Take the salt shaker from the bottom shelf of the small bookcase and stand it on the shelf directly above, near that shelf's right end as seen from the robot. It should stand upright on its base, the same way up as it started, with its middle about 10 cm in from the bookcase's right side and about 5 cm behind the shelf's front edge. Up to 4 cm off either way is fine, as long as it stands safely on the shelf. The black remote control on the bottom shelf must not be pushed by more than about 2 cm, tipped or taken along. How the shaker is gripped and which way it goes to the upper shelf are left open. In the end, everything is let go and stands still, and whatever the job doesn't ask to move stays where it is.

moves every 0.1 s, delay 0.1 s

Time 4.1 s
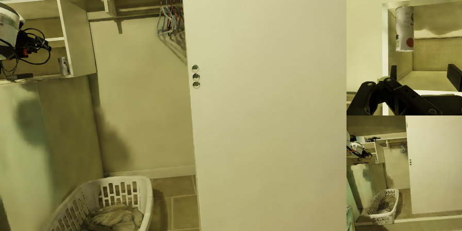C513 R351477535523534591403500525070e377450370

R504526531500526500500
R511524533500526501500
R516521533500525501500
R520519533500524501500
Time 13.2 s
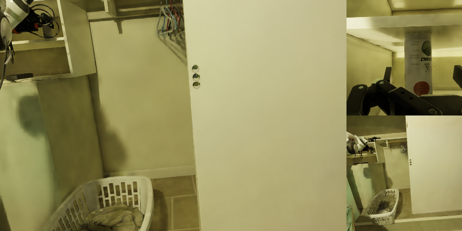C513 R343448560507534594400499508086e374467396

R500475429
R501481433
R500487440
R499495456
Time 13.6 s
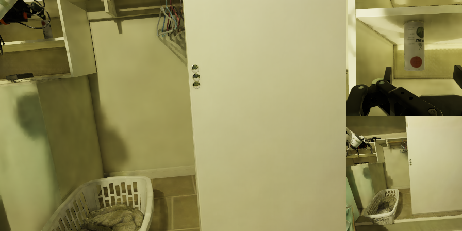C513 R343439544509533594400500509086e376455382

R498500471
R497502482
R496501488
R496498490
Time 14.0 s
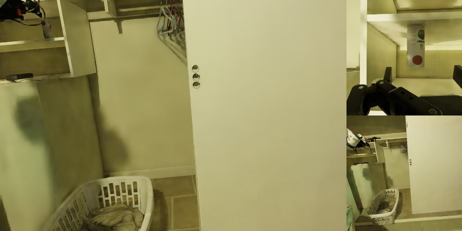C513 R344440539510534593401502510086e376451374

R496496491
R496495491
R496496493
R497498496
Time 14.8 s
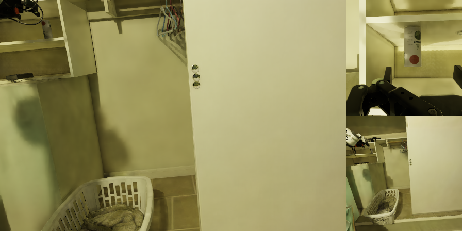C513 R343439536508535593400500508086e377450372

R500500502
R499499502
R499499502
R499499502
R499499502
R499499502
R499499502
R499499502
R499499502
R500499502
R500500502
hold
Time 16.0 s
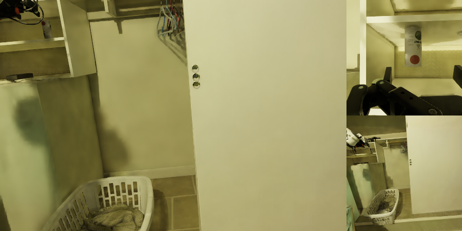C513 R343439537508535593400500508086e377450372

hold
hold
hold
hold
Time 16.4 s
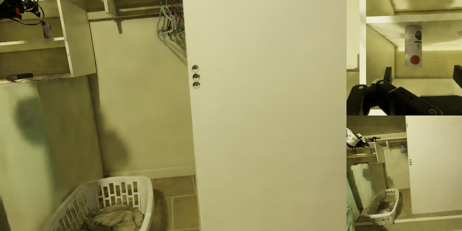C513 R343439537508535593400500508086e377450372

hold
hold
hold
hold
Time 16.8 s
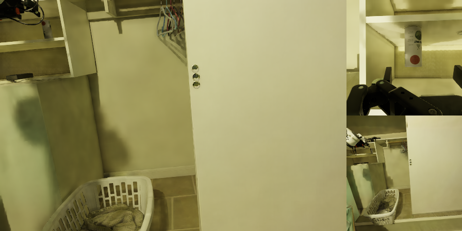C513 R343439537508535593400500508086e377451372

hold
hold
hold
hold
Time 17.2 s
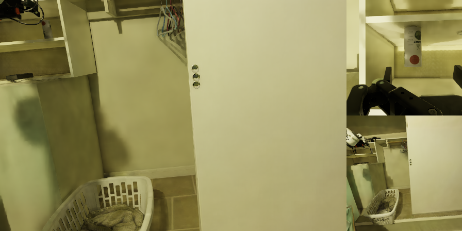C513 R343439537508535593400500508086e377451372

hold
hold
hold
hold
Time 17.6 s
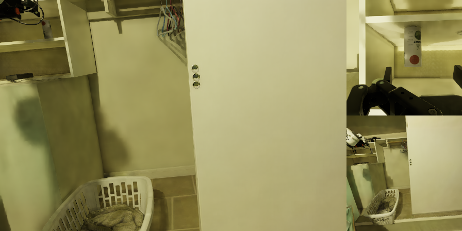C513 R343439537508535593400500508086e377451372

done
